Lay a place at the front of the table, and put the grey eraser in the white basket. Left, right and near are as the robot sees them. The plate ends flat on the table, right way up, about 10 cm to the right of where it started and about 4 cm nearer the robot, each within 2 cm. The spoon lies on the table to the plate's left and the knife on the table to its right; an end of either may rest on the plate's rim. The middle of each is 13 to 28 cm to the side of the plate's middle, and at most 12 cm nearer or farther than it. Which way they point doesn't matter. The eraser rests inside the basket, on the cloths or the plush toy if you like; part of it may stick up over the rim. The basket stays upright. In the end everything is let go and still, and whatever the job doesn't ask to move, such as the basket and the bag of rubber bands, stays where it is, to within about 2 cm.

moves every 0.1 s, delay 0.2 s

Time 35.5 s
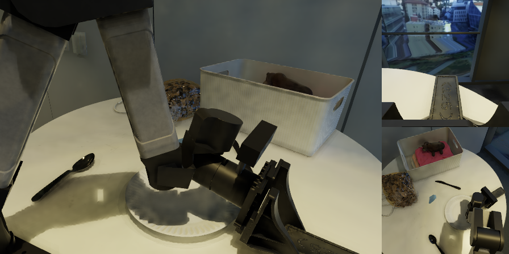C525 R543581320585520452451499413046

R494488499498500507490
R492467502498497510504
R491448505499495512500
R493432513501489515500
R493430519502484520500
R489436524503479524500
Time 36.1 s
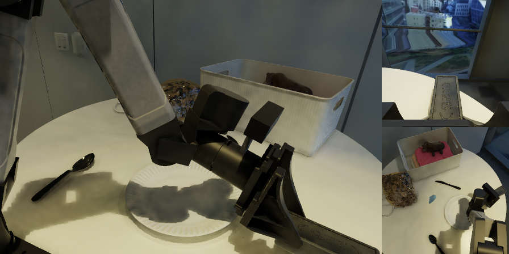C525 R542571320585526455454494411045

R482445525502475528500
R479456536501473528500
R478460547501471526500
R479470563501469522500
R481480576501467519500
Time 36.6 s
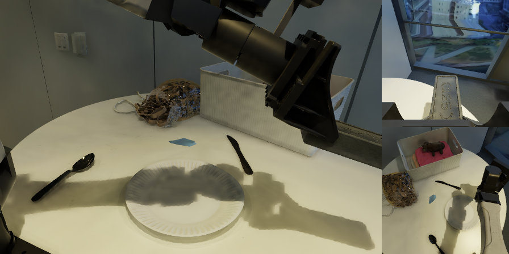C525 R546536331589540479478496402046

R484500586501465516500
R486515588500465514500
R487520587501466510500
R490513588502466505500
R492505589505467499500
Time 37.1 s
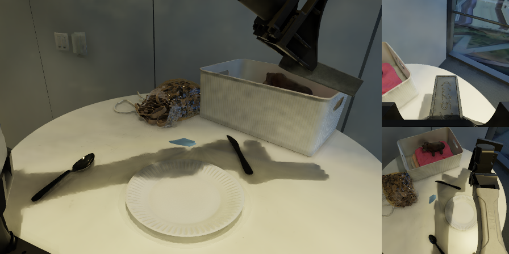C525 R545523362584551517519501402046

R494498589507467495500
R497494590509468490500
R500490592511469485500
R501487593513471482500
R501485594514472479500
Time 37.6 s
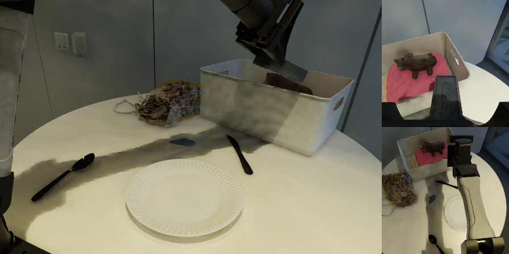C525 R542528395570550551556506417046

R501487593514476480500
R500489591513479481500
R499505584506486488500
R498520577499491495500
R499536553492495502500
